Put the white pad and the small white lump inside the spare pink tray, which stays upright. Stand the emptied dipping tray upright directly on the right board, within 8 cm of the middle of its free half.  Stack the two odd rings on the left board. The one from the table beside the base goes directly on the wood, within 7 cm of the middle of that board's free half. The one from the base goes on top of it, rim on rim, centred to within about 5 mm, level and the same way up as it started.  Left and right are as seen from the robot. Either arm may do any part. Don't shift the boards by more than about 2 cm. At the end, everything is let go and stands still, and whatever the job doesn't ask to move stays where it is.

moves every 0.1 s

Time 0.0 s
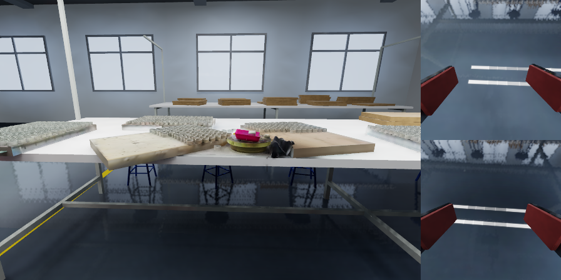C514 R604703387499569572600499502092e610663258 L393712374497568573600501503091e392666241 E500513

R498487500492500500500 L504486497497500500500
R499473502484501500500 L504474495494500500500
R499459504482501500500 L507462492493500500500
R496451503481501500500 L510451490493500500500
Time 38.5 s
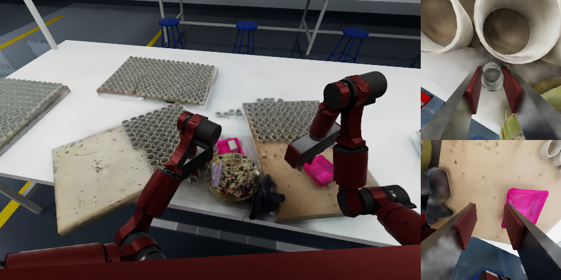C548 R576638345512599507586486549035e598629308 L482665348500600501574499567026e456623281 E497548

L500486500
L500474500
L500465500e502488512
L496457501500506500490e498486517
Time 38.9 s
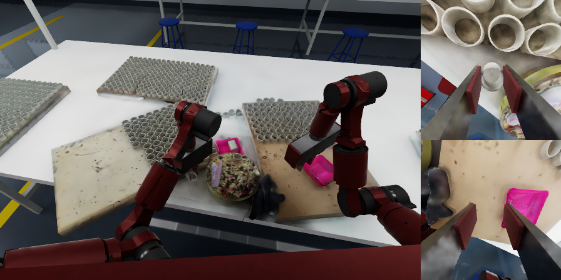C548 R576638345512599507586486549035e598629308 L482654347500600500575500566023e456619284 E497548

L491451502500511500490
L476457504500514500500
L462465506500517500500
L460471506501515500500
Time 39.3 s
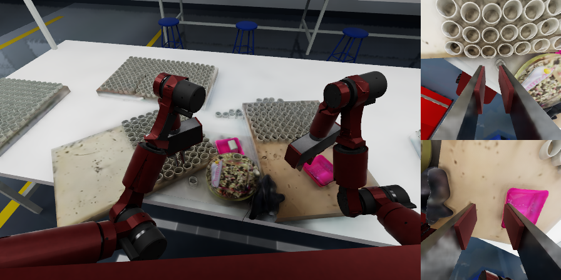C548 R576638345512599507586486549035e598629308 L471637348500600501589500546017e452615292 E497548

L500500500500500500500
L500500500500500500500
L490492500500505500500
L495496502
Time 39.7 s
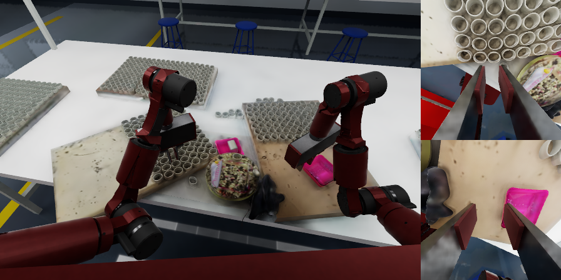C548 R576638345512599507586486549035e598629308 L468635349500600502590500544017e450615295 E497548

hold
hold
L505503499500498500528
L510506498500496500528
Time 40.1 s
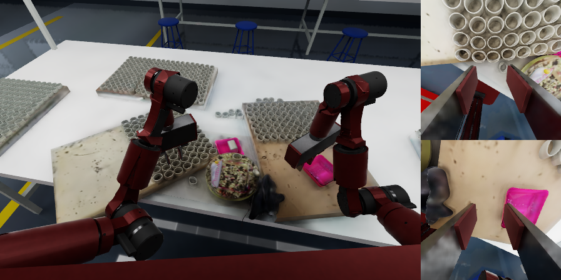C548 R576638345512599507586486549035e598629308 L469636349500600501589499546042e450615294 E497548

L511507497499495500506
L510507498499496500500
L510507498500496500500
L510508498500495500500
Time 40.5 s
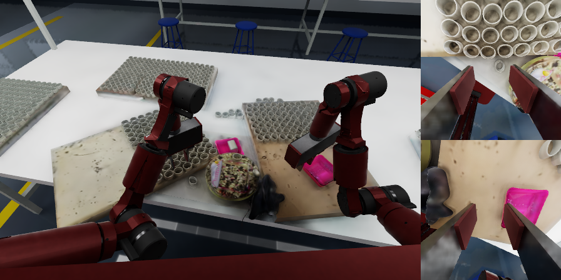C548 R576638345512599507586486549035e598629308 L473639348500600501585500553045e453615291 E497548

L510508498500496500500
L508507498500497500500
L508508498499497500500
L509510498499496500500
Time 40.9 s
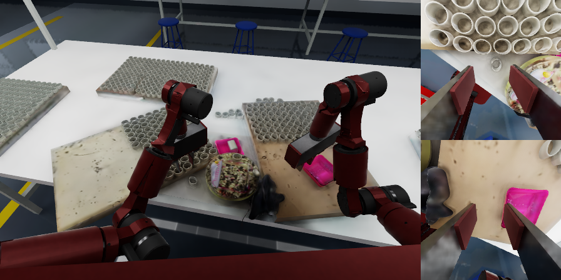C548 R576638345512599507586486549035e598629308 L477643347500600500582500557045e455616289 E497548

L509510498500496500500
L507509498500497500500
L505510498500498500500
L505511499500498500500
